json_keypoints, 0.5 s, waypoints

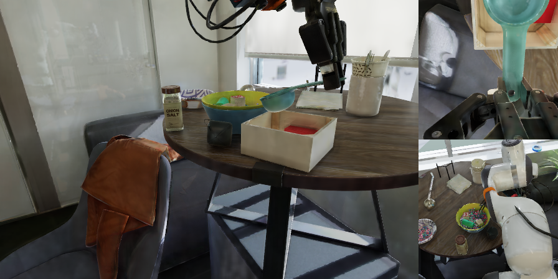R 511 -521 144, -3 -29 -96, 100 -7 -1, 21. Camera 76 -607 215, 74 57 -37, 59 -80 -5
{"arm": {"points": [514.6, -485.9, 259.1, 490.8, -519.3, 144.5, 531.8, -522.1, 144.2]}}

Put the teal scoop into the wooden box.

{"arm": {"points": [507.0, -487.1, 212.0, 494.7, -524.9, 98.3, 514.9, -526.1, 98.3]}}
